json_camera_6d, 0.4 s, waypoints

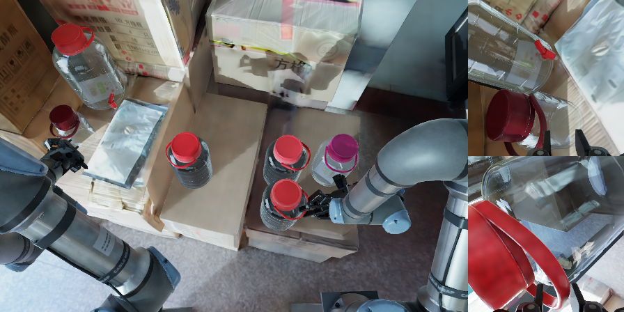R 252 199 1091, -85 36 38, 51 72 47, 29. L -562 -36 1054, -9 -44 89, 55 72 41, 28. Camera 1832, -2 -43 -90
{"right": {"position": [0.252, 0.199, 1.091], "rotation": [0.105, -0.588, 0.802, 0.509, 0.724, 0.465], "gripper": 0.029}, "left": {"position": [-0.562, -0.036, 1.054], "rotation": [0.828, -0.531, -0.182, 0.554, 0.722, 0.414], "gripper": 0.028}}

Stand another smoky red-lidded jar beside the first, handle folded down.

{"right": {"position": [0.247, 0.188, 1.076], "rotation": [0.104, -0.587, 0.803, 0.510, 0.725, 0.464], "gripper": 0.029}, "left": {"position": [-0.562, -0.036, 1.054], "rotation": [0.828, -0.530, -0.182, 0.553, 0.723, 0.414], "gripper": 0.028}}
